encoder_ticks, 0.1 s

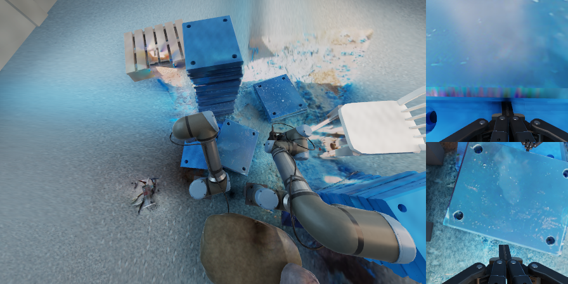R joints -90 -88 -132 -52 111 -93, 377 -251 386, -2 37 -93, 100 4 0, 1. L joints -69 -137 -119 -26 71 125, 495 164 107, -9 -38 -92, -98 22 0, 0. Camera 75 74 1317, 29 9 -95, 12 -99 -6
1020,1048,547,1453,3306,985,1,1260,489,690,1757,2861,3470,0

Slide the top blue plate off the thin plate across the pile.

1020,1048,547,1453,3306,985,0,1255,491,689,1759,2861,3465,0
